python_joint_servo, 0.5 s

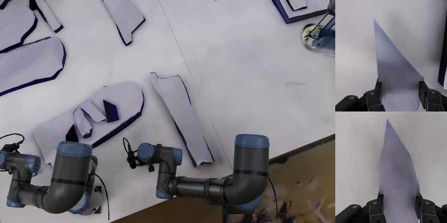R joints -8 -102 -122 -47 90 -20, 195 61 54, 0 0 -100, 98 20 0, 40. L joints -7 -80 -143 -47 90 53, 168 679 57, 0 0 -100, 49 -87 0, 48. Camera -3 -26 1657, 27 0 -96, -1 -100 0
right.servo_j([-0.133, -1.773, -2.127, -0.812, 1.575, -0.346])
right.gripper.move(0.040)
left.servo_j([-0.120, -1.402, -2.498, -0.814, 1.569, 0.928])
left.gripper.move(0.048)

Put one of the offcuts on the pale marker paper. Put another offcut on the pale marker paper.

right.servo_j([-0.133, -1.722, -2.096, -0.891, 1.575, -0.345])
right.gripper.move(0.000)
left.servo_j([-0.121, -1.333, -2.453, -0.926, 1.570, 0.927])
left.gripper.move(0.007)
